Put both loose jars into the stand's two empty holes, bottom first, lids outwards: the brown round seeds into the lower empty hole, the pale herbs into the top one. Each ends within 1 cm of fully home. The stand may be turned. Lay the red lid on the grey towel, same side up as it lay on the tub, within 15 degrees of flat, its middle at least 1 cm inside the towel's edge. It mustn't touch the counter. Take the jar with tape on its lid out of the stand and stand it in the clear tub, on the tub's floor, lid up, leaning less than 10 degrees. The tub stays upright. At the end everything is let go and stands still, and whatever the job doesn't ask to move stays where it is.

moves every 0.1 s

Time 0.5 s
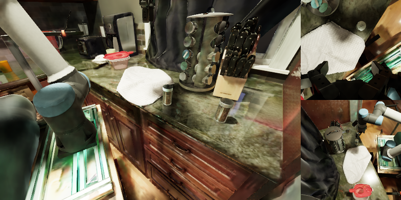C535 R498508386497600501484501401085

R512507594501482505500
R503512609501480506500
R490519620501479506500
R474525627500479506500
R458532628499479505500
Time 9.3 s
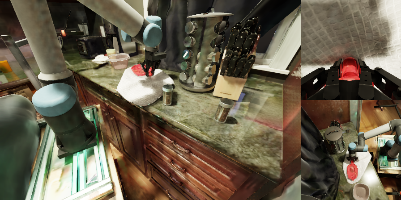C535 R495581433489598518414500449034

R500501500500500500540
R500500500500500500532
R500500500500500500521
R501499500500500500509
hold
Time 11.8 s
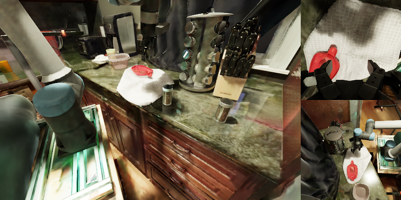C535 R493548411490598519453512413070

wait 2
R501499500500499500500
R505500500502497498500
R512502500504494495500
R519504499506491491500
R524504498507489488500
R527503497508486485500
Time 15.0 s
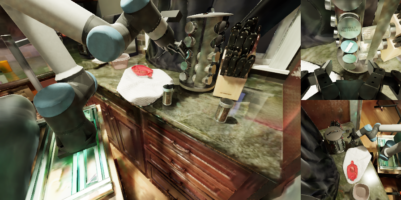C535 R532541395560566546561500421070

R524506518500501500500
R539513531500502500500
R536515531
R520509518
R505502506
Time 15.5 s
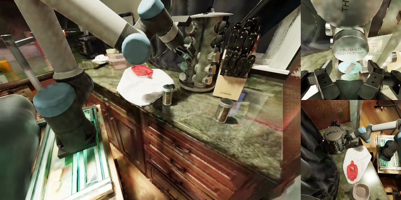C535 R543546405560566545559500420070

hold
hold
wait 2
R501500500500501500460
R501500500500501500460
R500500500500500500460
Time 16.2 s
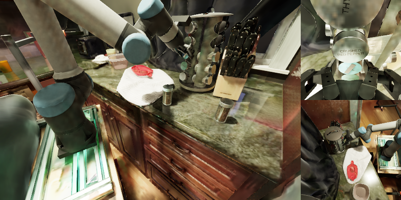C535 R543545405561566544559500419048

R500500500500500500460
R500500500500500500460
R500501500500500500460
R500500500500500500460
hold
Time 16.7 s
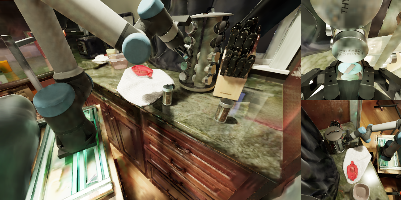C535 R543545405561566544559500419041

hold
hold
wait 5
R495498495
R482493484
R465489473
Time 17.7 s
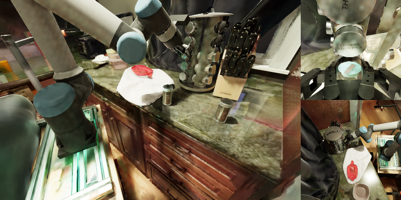C535 R539544402561566544559500419041

R454488468
R455492472
R468497481
R485500491
R496500497
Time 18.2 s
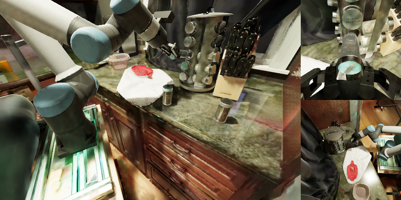C535 R525541392561566544559500419041

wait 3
R498500504501500501490
R493501515503500505490
R485501531507500511490
R477501547510500517490
R467500558511500522490
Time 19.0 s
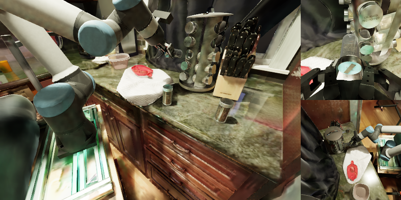C535 R519542404550570551558516420041

R458500564511500525490
R450499566509501528490
R444500564507502528490
R441498559504502528490
R441498550501502525490
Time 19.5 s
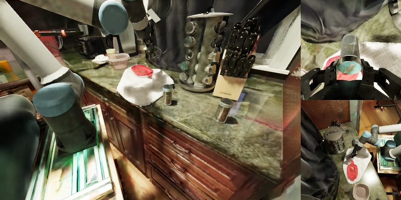C535 R495542433519579559541548422041

R447498540499502522490
R457499530498502516490
R473499518499501510490
R488499508499501504490
R498499502
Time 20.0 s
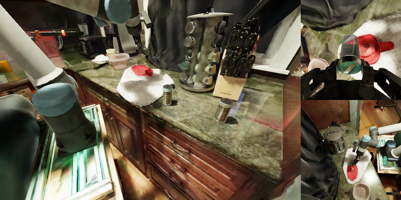C535 R480541443505582557530553421041

hold
hold
hold
R499499505500500502490
R495497516499501508490
R488494532496502515490
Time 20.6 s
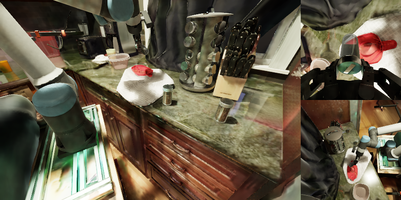C535 R479540446500583556526554420041

R480491548492504521490
R470491560488505525490
R459493568484506528490
R448497571481507528490
R439501570477507526490
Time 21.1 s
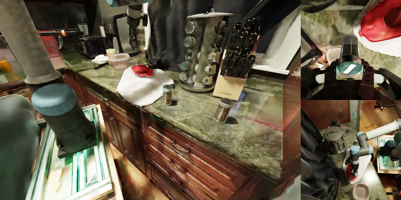C535 R462537474470588538498539408041

R433504565475507523490
R432506556475506519490
R437508544477506514490
R448508532482504509490
R466506519488503505490
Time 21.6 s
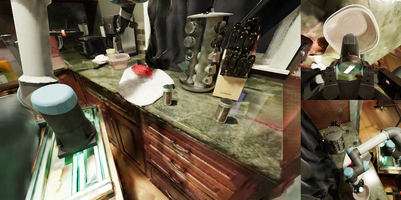C535 R435539496450586511484503401041

R485503508495501502490
R496501502
hold
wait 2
R501517501
R503552501
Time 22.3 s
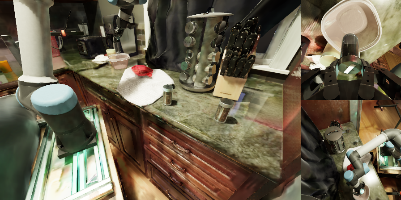C535 R433544497449586509484500401041

R503583498500500499490
R501577495
R500542496
R500512498
hold
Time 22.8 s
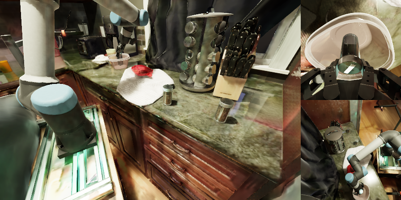C535 R433565496450586509484501401041

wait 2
R500502499
R500503499
R500503500
R501503500
R501503500
R500503500
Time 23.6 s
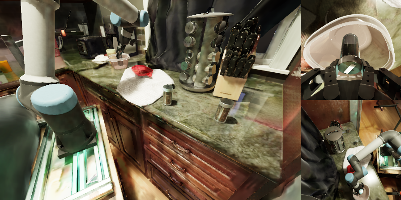C535 R433566496450586509484500401041

R500503500
R500504500
R500504500
R500504500
R500504500
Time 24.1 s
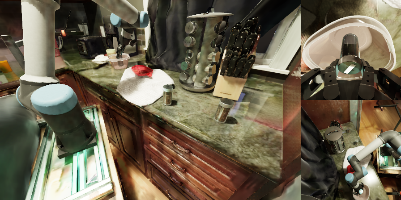C535 R433568496450586509484501401041

R500504500
R500504500
R500503500
R500503500
R500503500
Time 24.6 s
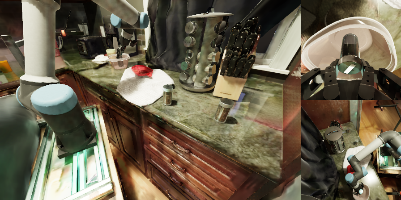C535 R433569496450586509484501401041

R500504500
R500504500
R500504500
R500504500
R500500500
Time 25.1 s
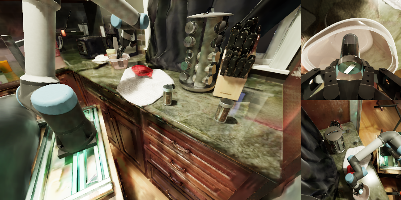C535 R433569496450586509484501401041

hold
hold
hold
hold
R500501500500500500522
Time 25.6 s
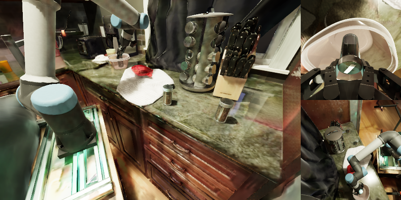C535 R433569496450586509484501401041

R500501500500500500522
R500500500500500500522
R500500500500500500515
hold
hold
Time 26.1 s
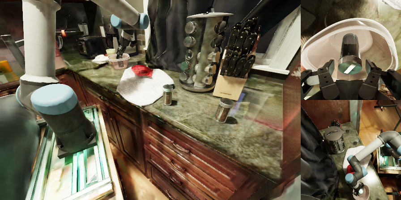C535 R433569496450586509484501401062

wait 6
R500485499
R500469497499502500500
R499457486496508501500
R499457475493514501500
R498458467491517501500
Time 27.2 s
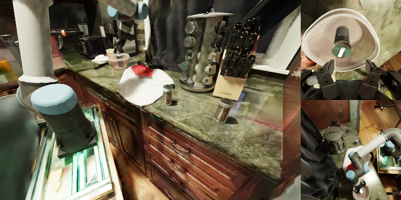C535 R433556491450586509473494404062

R498459466490517501500
R497459466490518502500
R497459466490518502500
R497460466490518502500
R497460465490518502500
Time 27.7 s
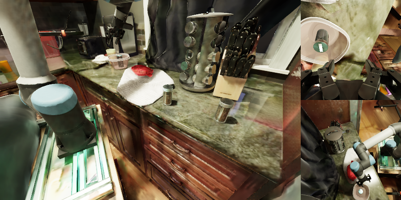C535 R432538475450586509448478417062

R497460465490518501500
R497460465490518501500
R498475478494511501500
R499488490498505501500
R500497499
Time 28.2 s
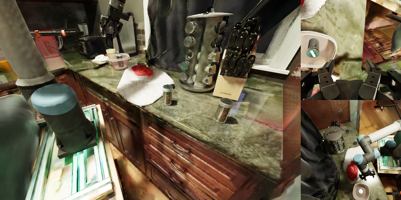C535 R431527465450586509434469431062

R500497499
R500498499
hold
hold
R506497501500501499500
R525491504498506497500
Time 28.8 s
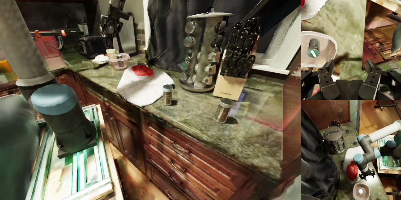C535 R432526465451587509433470432062

R554483507495513495500
R584475507492520494500
R608469502491526492500
R625464492489531491500
R637461478488536490500
